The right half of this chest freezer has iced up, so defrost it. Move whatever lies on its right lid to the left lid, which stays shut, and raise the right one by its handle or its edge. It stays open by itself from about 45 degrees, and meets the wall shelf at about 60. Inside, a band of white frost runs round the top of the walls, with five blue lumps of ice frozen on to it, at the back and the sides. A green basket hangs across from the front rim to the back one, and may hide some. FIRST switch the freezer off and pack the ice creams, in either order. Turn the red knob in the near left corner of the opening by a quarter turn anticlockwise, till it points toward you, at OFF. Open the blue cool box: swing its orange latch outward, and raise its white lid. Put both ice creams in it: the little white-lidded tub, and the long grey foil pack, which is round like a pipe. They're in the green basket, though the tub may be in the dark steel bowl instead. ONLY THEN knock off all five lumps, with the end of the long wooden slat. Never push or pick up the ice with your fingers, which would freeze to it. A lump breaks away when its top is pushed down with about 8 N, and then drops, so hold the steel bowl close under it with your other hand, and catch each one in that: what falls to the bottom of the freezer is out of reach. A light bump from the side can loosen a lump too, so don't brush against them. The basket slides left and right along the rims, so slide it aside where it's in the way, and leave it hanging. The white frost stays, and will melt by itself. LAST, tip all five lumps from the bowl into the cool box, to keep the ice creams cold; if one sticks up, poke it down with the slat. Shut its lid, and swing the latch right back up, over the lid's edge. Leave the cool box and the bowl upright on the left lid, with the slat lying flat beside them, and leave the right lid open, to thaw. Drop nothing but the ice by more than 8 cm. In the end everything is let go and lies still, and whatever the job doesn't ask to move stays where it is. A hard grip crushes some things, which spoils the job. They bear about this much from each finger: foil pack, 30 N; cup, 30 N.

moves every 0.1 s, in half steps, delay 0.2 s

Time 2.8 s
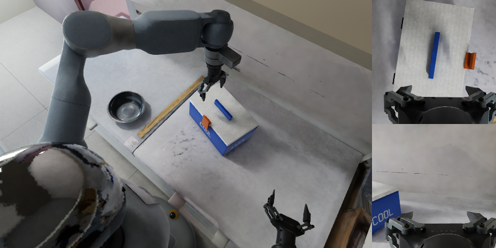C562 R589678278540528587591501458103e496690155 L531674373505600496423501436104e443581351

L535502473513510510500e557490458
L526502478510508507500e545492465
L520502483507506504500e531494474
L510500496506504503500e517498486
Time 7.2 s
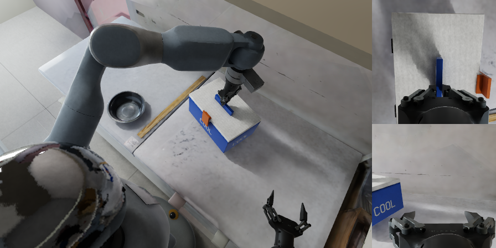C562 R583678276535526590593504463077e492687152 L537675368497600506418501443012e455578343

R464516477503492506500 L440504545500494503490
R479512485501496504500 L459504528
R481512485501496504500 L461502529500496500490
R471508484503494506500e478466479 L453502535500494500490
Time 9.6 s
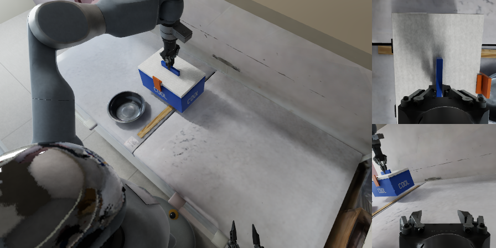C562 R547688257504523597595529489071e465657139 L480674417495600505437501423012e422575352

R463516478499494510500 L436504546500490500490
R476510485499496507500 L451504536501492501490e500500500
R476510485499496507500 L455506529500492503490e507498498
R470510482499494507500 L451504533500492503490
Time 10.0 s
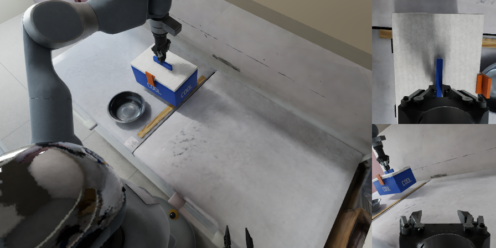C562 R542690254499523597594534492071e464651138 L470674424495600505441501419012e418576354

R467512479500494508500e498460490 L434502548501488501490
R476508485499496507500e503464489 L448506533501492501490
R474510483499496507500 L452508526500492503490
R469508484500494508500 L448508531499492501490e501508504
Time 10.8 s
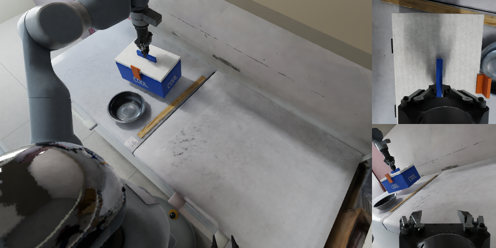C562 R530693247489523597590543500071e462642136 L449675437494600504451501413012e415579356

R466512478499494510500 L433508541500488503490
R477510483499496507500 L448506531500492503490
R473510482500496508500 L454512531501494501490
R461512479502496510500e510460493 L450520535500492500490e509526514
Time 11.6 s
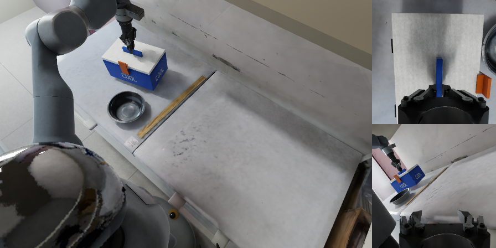C562 R517697241480521596584553506071e464631134 L430680449494600503460501408012e413588361

R463534489502496516500e531494488 L487534507
R473540502502498513500e541508487 L500518503501502501529
R480550509502498513500 L503508500501502501529
R486554517503498511500 L500508494499500501524
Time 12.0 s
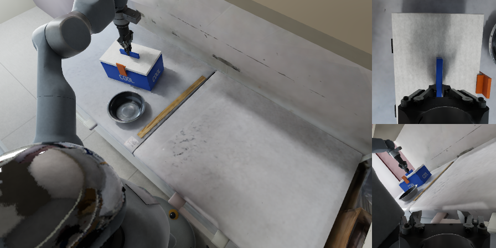C562 R509704239475518595579561509071e468633133 L427686452494600504462502407015e413592363

R488556519504500510500 L497518489496500501508
R489556520503500511500 L496518490e516502501
R492556520503500511500e534550499 L496518490e518500501
R490556521503500511500e534550502 L491514494
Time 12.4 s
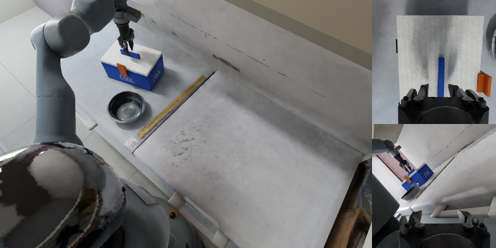C562 R506714243473513595574567512071e473641132 L428685452496600504462502407040e413592363

R490556519503502511500 L497508494
R495536511502502507500 L500506497
R497524506 L501486499
R497520506500500503500 L500472500
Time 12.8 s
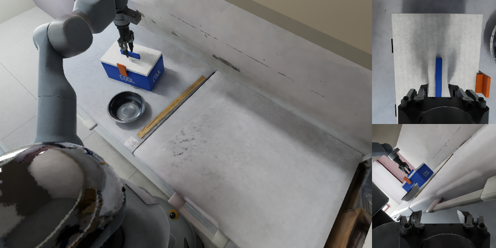C562 R505724247473509596569571513071e478650133 L427686451494600504462501407040e414591363

R499520507 L500464503
R497516506500500503500 L501468504
R497514503e513506498 L500474503
R497512503500502503500e513504498 L500478503
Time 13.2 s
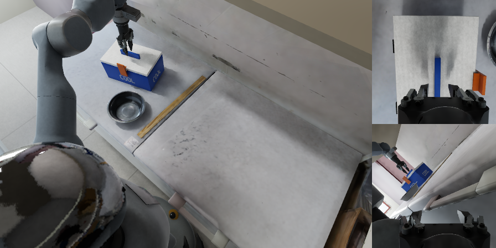C562 R504727248472508596568572513071e479653134 L427682451494600503462500407040e415590362

R500510503 L500480503e515492495
R500508503 L501482501e515492495
R500508503499500501500 L497480503
R500510503 L497482503
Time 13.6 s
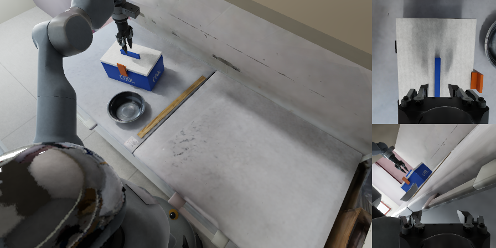C562 R504728249473508596567573513071e480654134 L428679451494600503462501408040e416589362

R499508501 L499486504
R500504500 L500490503
L501494501
L501494501
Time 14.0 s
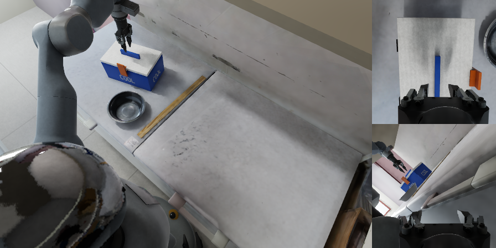C562 R504729249473508596567574513071e480655134 L427677451494600503462501407040e416589362

L501496501
L501496501
hold
hold
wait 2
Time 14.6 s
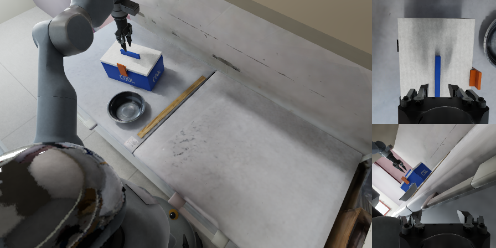C562 R504730249473508596566574512071e480655134 L427676451494600503462501407040e416588361

L504498501e500496497
L518498504504498493500e497490494
L538496506508492480500e488478489
L552494506511488472500e480468483
L558488509512482467500e474464478
L564482509513476460500e468460475
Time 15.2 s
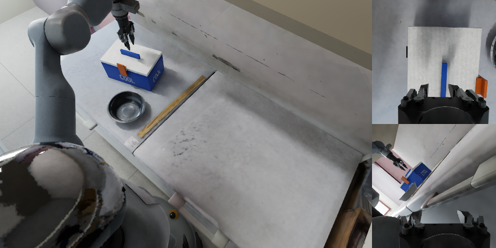C562 R504730249473508596566574512071e480655134 L435674454506599510467512406040e414584359

L561472512515470456500e463456470
L548466510513464455500e457454464
L534462511512458456500e453454460
L514462508511452457500e448456456
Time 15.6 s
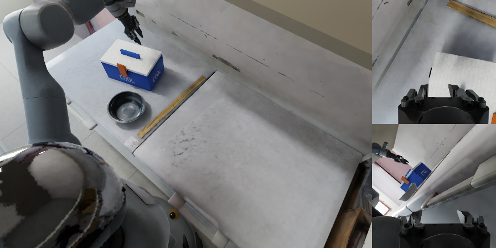C562 R504730249473508596566574512071e480655134 L449667459533590527495530405040e407576353

L494466500506446459500e447458451
L470480491501444462500e444462449
L452496478495442468500e443468450
L437514464490442473500e443474447
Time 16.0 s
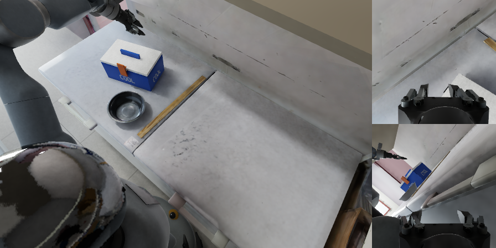C562 R504730249473508596566574512071e480655134 L448657463544575549541532414040e397567343

L433530446485444478500e444478449
L431546430481448482500e447484451
L438556418479454485500e450488454
L446558415477460489500e455492460
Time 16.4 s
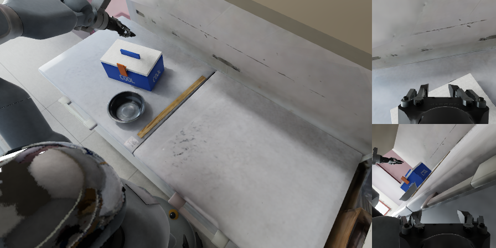C562 R504730249473508596566574512071e480655134 L433660456533573560577516439040e386563333

L455558415477468492500e463496464
L468550421480476495500e470498471
L478540437486482497500e477500478
L492526459490492499500e487500487
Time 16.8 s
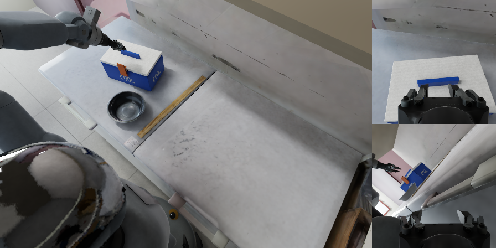C562 R504730249473508596566574512071e480655134 L422670441523579557591503459040e379561326

L498514479e493500496
L500506492
L501504496
L501506496
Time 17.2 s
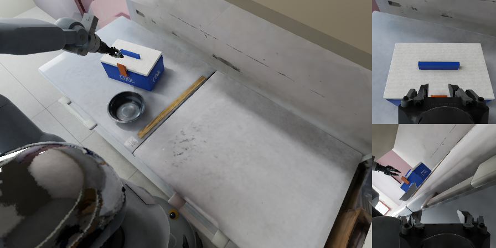C562 R504730249473508596566574512071e480655134 L421672437521581555593501463040e376561324

L501506496
L501504496
L501504496
L503504497
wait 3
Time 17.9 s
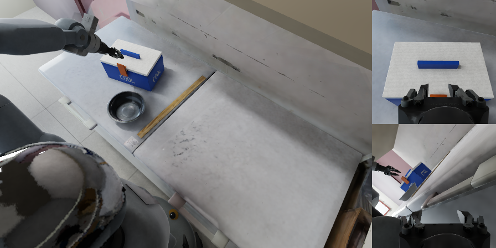C562 R504730249473508596566574512071e480655134 L421673436521581554593501462040e376561324

L501510501500500500460
L501522501500500500460
L503530500500500500472
L503530500500500500492
L503522500
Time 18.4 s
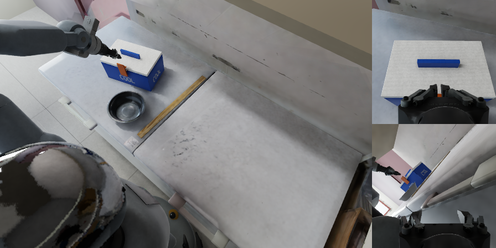C562 R504730249473508596566574512071e480655134 L421676436521581554593501463000e376562326

L503518500
L503514500
L501516499
L501514501
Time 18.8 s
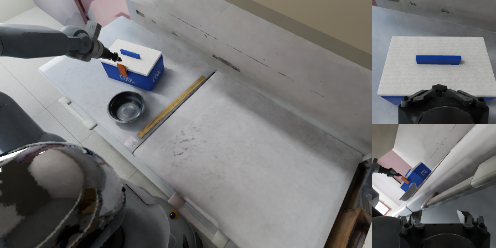C562 R504730249473508596566574512071e480655134 L421680436521581554593500463000e376564328

L501514501
L501512501
L501510501
L501506501
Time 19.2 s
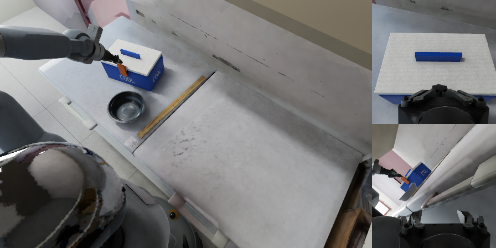C562 R504730249473508596566574512071e480655134 L421683436521581554593500463000e376565330

hold
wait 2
R499500507 L495500485
R499500513 L488498469
R499498518 L482504458
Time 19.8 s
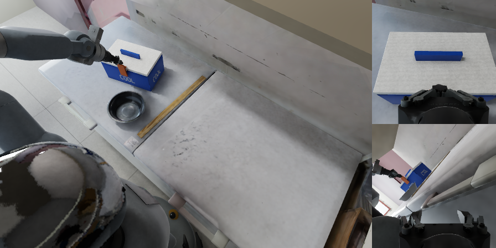C562 R504730249473509596567574512071e480656134 L421684436522581554593501462000e375565329

R498496520 L482508455
R498496520 L482514455
R498496520 L484516456
R499496521 L485520461
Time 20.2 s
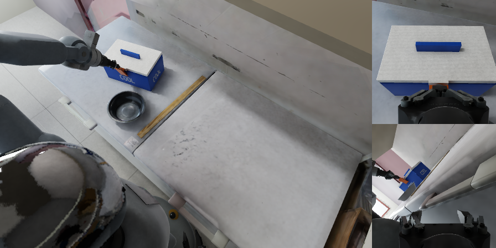C562 R503730252473509596566574512071e481657135 L418685428521581555593501462000e373563325

R499496521 L487524462
R498494520 L488532466
R496494521 L488536469
R496496521 L490544473
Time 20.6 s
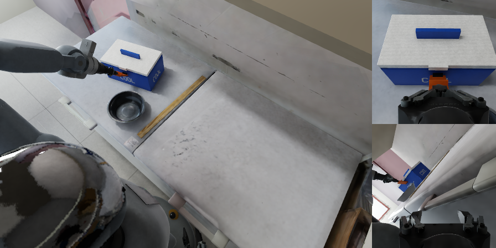C562 R503730256473509596567574512071e481659135 L415689422521581555593501462000e372563323

R499496521 L491548478
R498496520 L493516485510500496500
R498494520 L496482490518500493500
R497494514 L498476493515498493500
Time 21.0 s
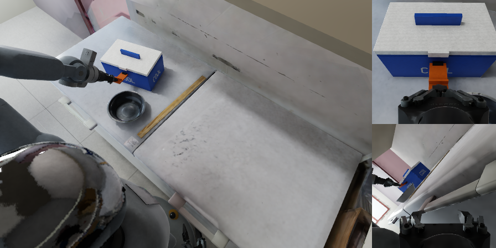C562 R503731259473509596567574512071e481661136 L414695418523579557593501462000e370565323

R499494516 L503480500518498493500
R497496517 L503482506522500491500
R499494513 L503492500513500493500
R499496513 L500496503513500493500
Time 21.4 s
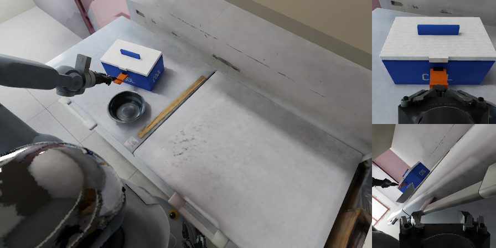C562 R503730262473509596567574512071e481662137 L415690419527568568593501462000e367566321

R497496514 L503492511518500493500
R497494514 L502500507515498493500
R497496514 L503498508515498493500
R499496516 L502498510517500494500
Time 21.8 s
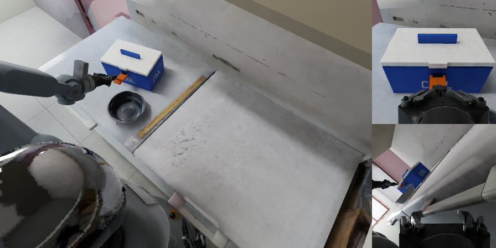C562 R503730264473509596566574512071e481663137 L415689421530559575593501463000e364569322

R499494516 L503500508517500494500
R499494510 L499502504510500496500
R499496504 L497504497e482514496
R499496504 Le486508492
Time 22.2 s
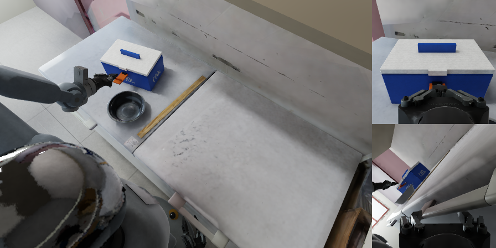C562 R503730266473509596566574512071e481664138 L416688422532549581593501463000e362573325

R499496504
hold
hold
hold
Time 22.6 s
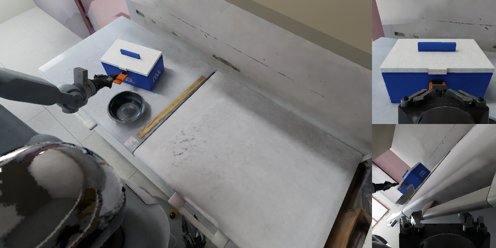C562 R502730266473508596566574512071e481664138 L416688422533549581593501462000e360574325

R500490500501500501484 L504508513
R500482500503500500484 L509518525
R501476499503500500488 L512522534
R501476499 L509520537
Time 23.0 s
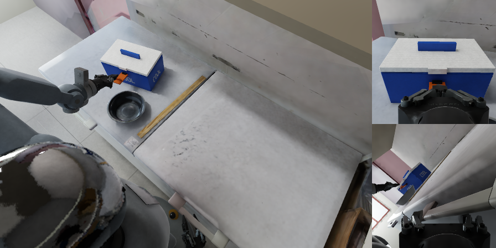C562 R502728266473508596566574513058e481664138 L417690424533549581593500462000e359577326

R503466503506502500500 L509514534e480538514
R506456508507502498500 L508510532e482534510
R509442511508502497500 L510504532
R509432511510502498500 L510502532
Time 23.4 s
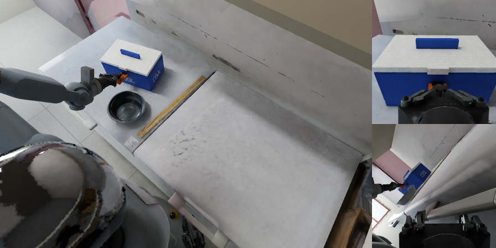C562 R502727265473509596566574512056e480661136 L419694430533549581593500462000e357583330

R510422513511502497500 L503488520
R512416514511500497500 L500470511
R512408517513498498500 L502460507
R513402518513498498500 L506460506
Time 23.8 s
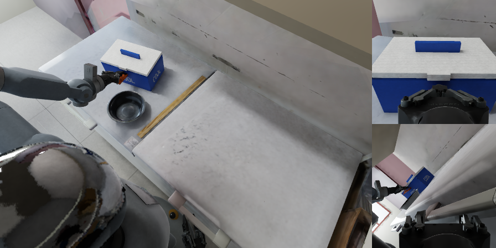C562 R502717266474506596566574513056e479656135 L420693434532549581593501463000e356585331

R512422517511498497500 L506470506
R514414520511496497500 L509462514
R514400520513494498500 L513450521
R519378527517490497500 L519426535
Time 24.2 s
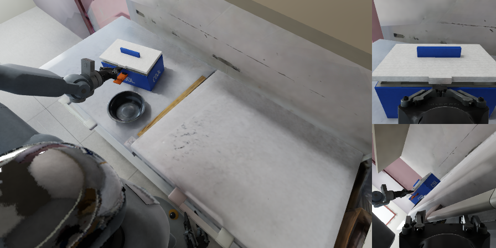C562 R504705267471503596565574517055e481652133 L420688434532550580593501463000e357581328

R517374528518486495500 L518418545
R518372531517484494500e540516499 L519412552
R519370532518482493500e547526503 L519410555
R520370534518482490500 L521414562
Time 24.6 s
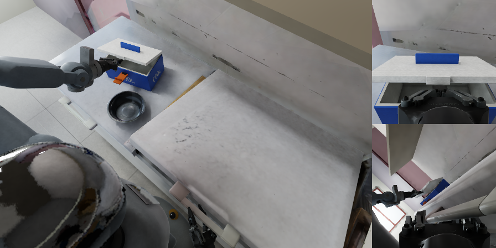C562 R508685272464497593563572527055e488652132 L423675440532550580593500463000e357577325

R520374534515482490500 L522418566
R519394532513486490500 L521436562
R520414528511490488500e589500508 L519452558
R520424525508490491500e593484507 L517462555
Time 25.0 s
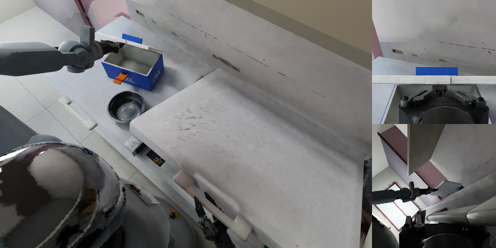C562 R512662278453491588563566541055e501656134 L428661451533549581593501462000e359577326

R522426526506494491500 L518466556
R523426528506496491500 L518470559
R525426529507498490500e578476514 L518474559
R527426529506500491500e577462513 L517482555
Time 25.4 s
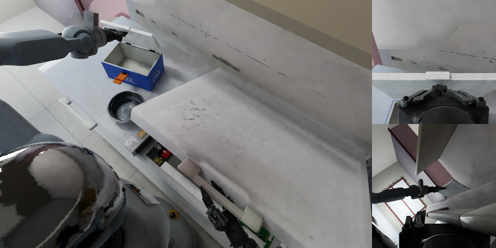C562 R516649283448491585563563546054e517655136 L432655461533549581593501462000e362579332

R527432529503502494500 L516486552
R527432529503502494500 L515490551
R530432532501504496500 L514492546
R532432533501506496500e557462519 L511496544
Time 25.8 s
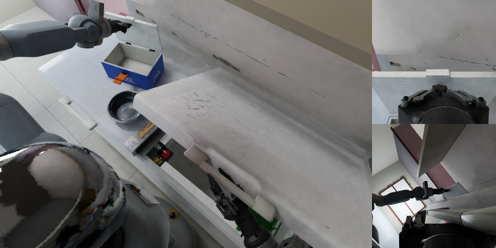C562 R520636289448492585565560546054e530650139 L436652471533549581593501462000e366581338

R532432533503506497500e554456519 L512498542
R535432536501508501500 L500492511500498500532
R535432536500510503500 L488486480500498500532
R536432535499510501500 L485486463500500500526
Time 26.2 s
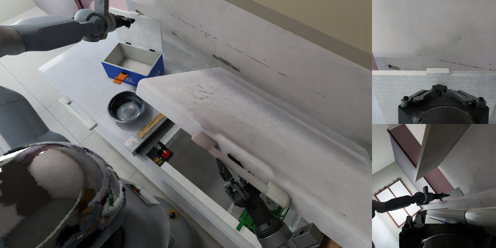C562 R526624296451493587567561543054e541644143 L438652477532549581593501463006e369582341

R536434535499508504500 L487492459500500500508
R539432538499508504500 L485492461
R539432540499510504500 L487490459
R539432540497508503500 L493492476
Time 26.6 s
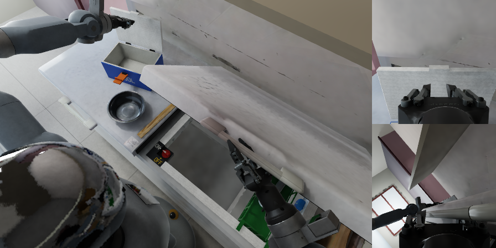C562 R532613304456495590567565536054e550639149 L435650470532549581593500463031e366580337

R540434539494506503500 L500496492
R542434540494504503500
R543434542493502502500
R545434543492502500500
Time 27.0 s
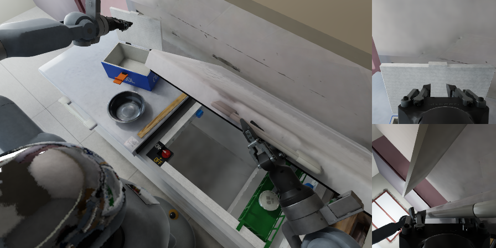C562 R539603312460499591566569530054e559629157 L434649467532549581593500463031e363579334

R546434544492500500500
R533452526
R534454528499504499500
R539452538494506500500
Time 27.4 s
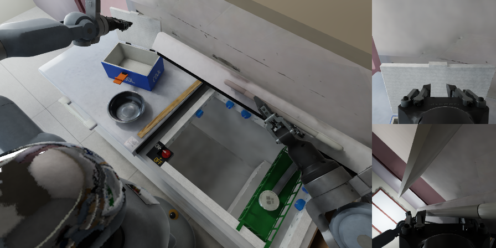C562 R545594320459506591565571525054e566618166 L434649467532549581593500463031e363579334

R547438546497506500500
R533456526
R534458528500506500500
R539454540497508500500
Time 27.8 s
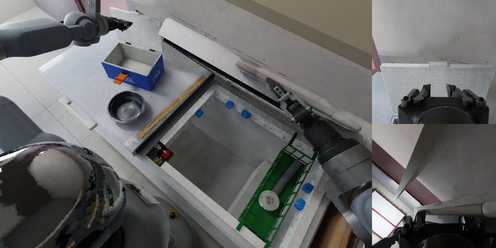C562 R551588327461509592566572521054e569611173 L434649467532549581593500463031e363579334

R524464512500506500506
R504484473503502500506
R492496445
R486490434
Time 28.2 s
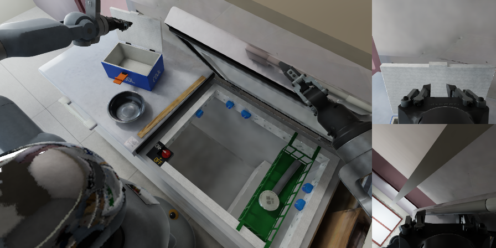C562 R555583328464511593566573518059e569608174 L434649467532549581593500463031e363579334

R487484429
R486488437503504500500
R489492462499498499500
R491492472497494497500e403350448
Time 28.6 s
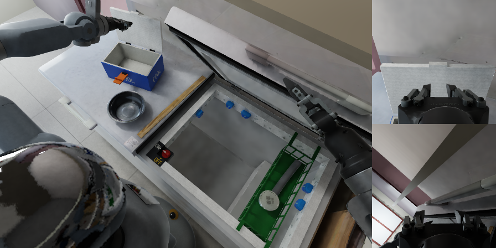C562 R554581315466509594566573517060e564610165 L434649467532549581593500463031e363579334

R494500466497494497470e390338444
R515498447497502497470e382368438
R529496439501508499479e393414441
R522496449503508500495e423456456
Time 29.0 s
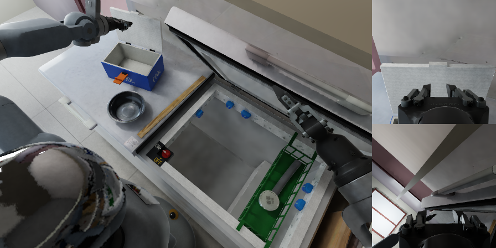C562 R549582312460512591566573519035e555600159 L434649467532549581593500463031e363579334

R502502472
R495504485
R496502487e467470493
R496504487e462460496
